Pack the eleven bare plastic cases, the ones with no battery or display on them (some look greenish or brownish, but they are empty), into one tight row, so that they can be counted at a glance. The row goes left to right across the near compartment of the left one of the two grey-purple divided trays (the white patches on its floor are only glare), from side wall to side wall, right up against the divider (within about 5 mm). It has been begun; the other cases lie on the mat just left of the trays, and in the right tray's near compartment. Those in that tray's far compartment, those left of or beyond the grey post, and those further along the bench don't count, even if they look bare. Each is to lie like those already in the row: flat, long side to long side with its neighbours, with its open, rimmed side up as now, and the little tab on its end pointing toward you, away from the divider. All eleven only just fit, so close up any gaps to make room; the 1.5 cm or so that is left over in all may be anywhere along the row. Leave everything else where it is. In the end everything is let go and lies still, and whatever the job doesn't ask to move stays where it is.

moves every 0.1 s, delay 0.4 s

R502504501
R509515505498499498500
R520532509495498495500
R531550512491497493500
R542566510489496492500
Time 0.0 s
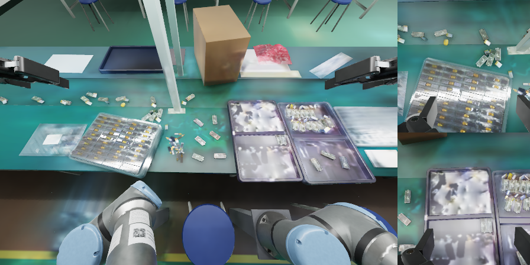C563 R591561316500589546600500500088 L409561316498588548600502501088

R552578505487495493500
R561587495486494494500
R565593483485493496500
R566596469485493497500
R562594457485493500500
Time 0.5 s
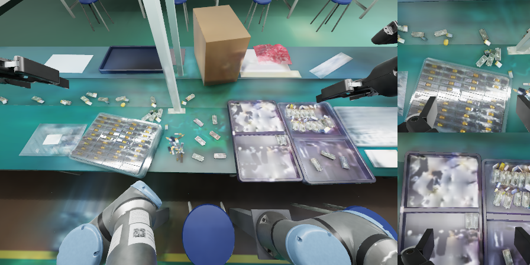C563 R606585319507594534599491506088 L409561316498588548600502501088

R555589448486493502500
R545580443487494504500
R534570442490494504500
R524556447492495505500
R515542458494496504500
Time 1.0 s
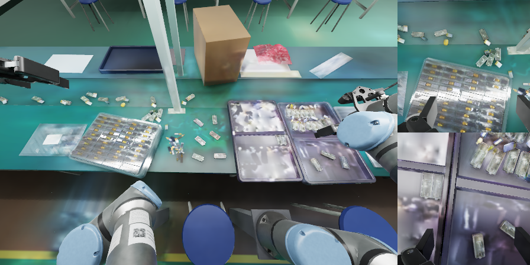C563 R635627305507599512598491519088 L409561316498588548600502501088

R508525474496498503500
R503511489
R501502498
hold
hold
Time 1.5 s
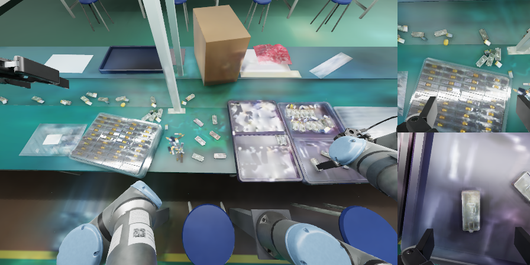C563 R646651283500600500596500526088 L409561316498588548600502501088

hold
R500501500501500500460
R500503500501500500460
R500507499500500500460
R500509499500500500468
R500510499500500500483
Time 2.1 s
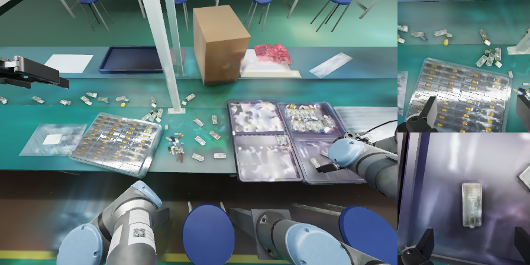C563 R646652283500600500596500527087 L409561316498588548600502501088

R501510499500500500492
R500511499
R500511499
R500508499
R500506500
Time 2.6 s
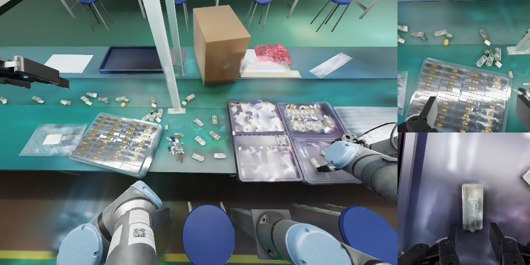C563 R646656283500600500596500527039 L409561316498588548600502501088

R500503500500500500469
R500502500500500500469
R500501500500500500470
R500500500500500500485
R500495499500500500486
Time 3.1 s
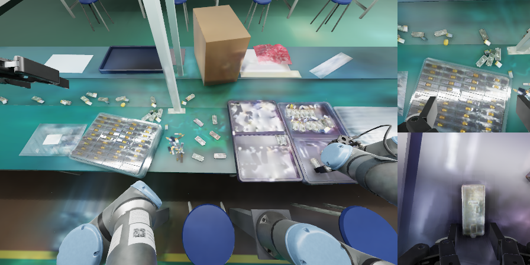C563 R646659282500600500596500527038 L409561316498588548600502501088

R500491499500500500486
R500486500
R500486501
R500485501
R500486501
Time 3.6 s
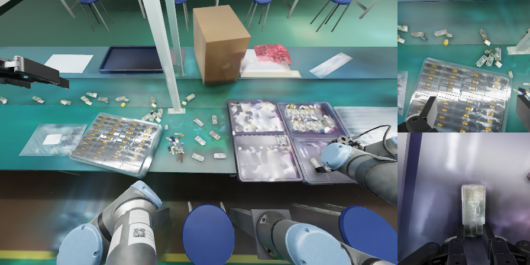C563 R646658282500600500596500527023 L409561316498588548600502501088

R500490501
R500495500
hold
hold
hold
